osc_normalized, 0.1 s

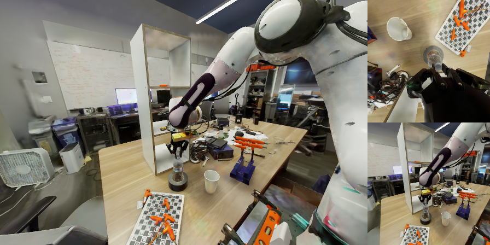R 593 105 213, 0 0 -100, 18 98 0, 25. Camera 74 430 602, 78 -56 -28, -58 -81 -1

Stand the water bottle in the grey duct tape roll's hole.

[0.000, 0.002, 0.000, -0.003, -0.007, 0.000, -0.61]
